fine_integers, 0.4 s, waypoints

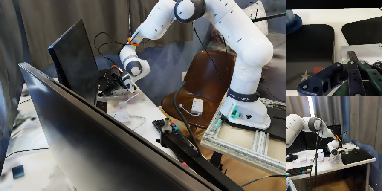R 716 254 41, 62 61 -50, 69 -72 -2, 0. Camera -25 877 588, 48 -71 -51, -83 -56 0
71607,25422,4081,-22562,-8883,-12976,0

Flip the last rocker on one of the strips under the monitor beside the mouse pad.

71554,25235,4351,-22783,-9157,-12894,4
